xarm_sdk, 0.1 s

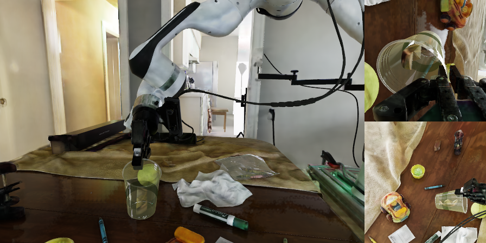R 590 98 104, -15 83 -54, -4 55 84, 13. Camera 404 543 283, 17 -97 -17, -98 -18 0
arm.set_servo_cartesian([590.1, 97.6, 104.2, 123.0, -2.8, -171.9])
arm.set_gripper_position(120)

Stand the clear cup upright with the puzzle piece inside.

arm.set_servo_cartesian([572.7, 116.5, 112.4, 135.5, -1.8, -171.9])
arm.set_gripper_position(125)
